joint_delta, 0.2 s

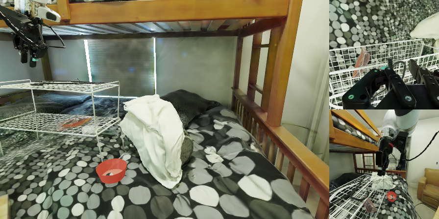R joints 29 -20 17 -123 27 108 -1, 256 418 465, -19 31 -93, -58 73 36, 36. Camera 224 -469 501, 57 76 -30, 80 -60 -1

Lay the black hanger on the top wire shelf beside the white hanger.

done
